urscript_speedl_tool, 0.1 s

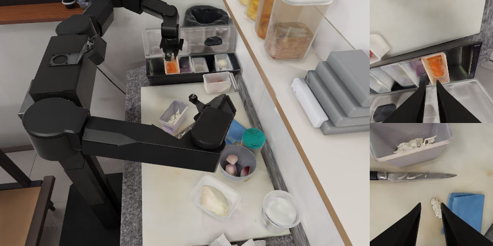R 72 820 688, -21 92 34, 72 -8 68, 36. L -57 742 1040, 2 98 17, -99 0 15, 19. Camera 922, 0 77 64, 100 0 0

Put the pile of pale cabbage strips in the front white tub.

speedl(in_tool([-0.058, 0.025, 0.013, 0.41, -0.24, -0.45]), a=5) # right
rq_move(151) # right
speedl(in_tool([0.000, 0.000, 0.000, 0.00, 0.00, 0.00]), a=5) # left
rq_move(205) # left
